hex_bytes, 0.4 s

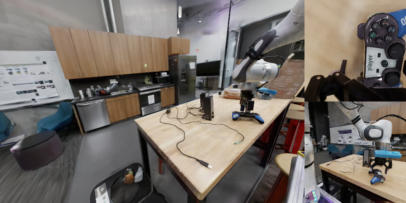R 607 327 603, -3 100 -7, -45 -7 -89, 88. Camera 364, -3 30 95, 100 9 0

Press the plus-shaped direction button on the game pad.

6EC7D96E87F47FB7FE7F6
